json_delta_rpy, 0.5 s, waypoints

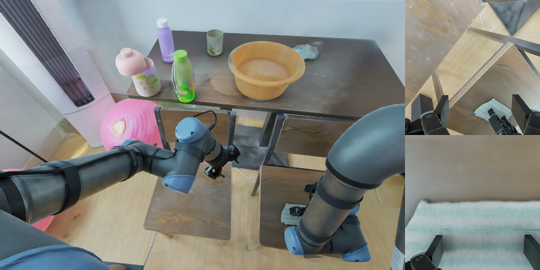R 323 -399 4, 11 1 -99, -4 -100 -1, 87. L 413 -57 237, 10 -41 -90, 63 -68 38, 71. Camera 74 -9 923, 58 8 -81, 9 -100 -4

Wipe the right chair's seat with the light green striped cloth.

{"right": {"position": {"x": -32.3, "y": 2.8, "z": -2.4}, "rotation": {"roll": -0.2, "pitch": 3.7, "yaw": -1.1}}, "left": {"position": {"x": 0.1, "y": 0.0, "z": 0.1}}}
